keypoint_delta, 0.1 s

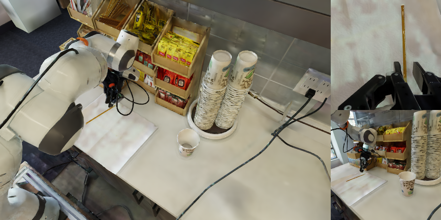R -263 784 586, -38 86 -33, -65 0 76, 26. Camera 836, 0 82 57, 100 0 0

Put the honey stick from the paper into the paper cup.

R495519502502501498496501504
